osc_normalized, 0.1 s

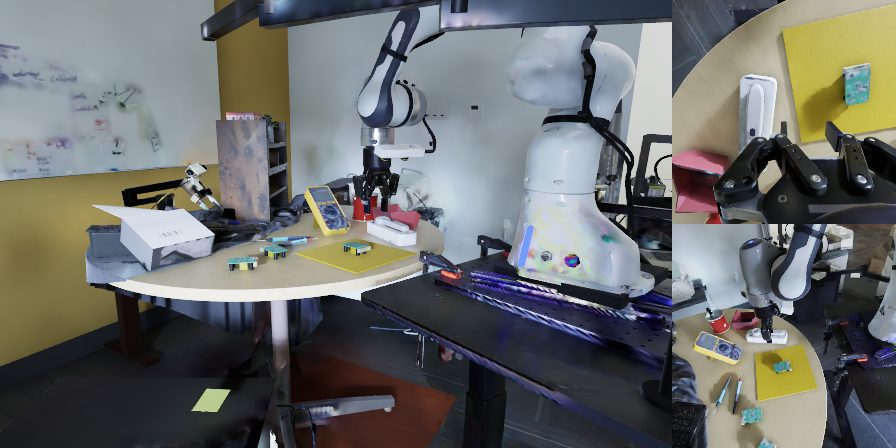R 485 -19 99, 2 0 -100, 11 99 0, 54. Camera -335 761 304, 77 -60 -21, -62 -79 -1

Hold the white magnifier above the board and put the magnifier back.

[0.018, -0.070, 0.004, -0.002, 0.001, -0.029, -0.23]
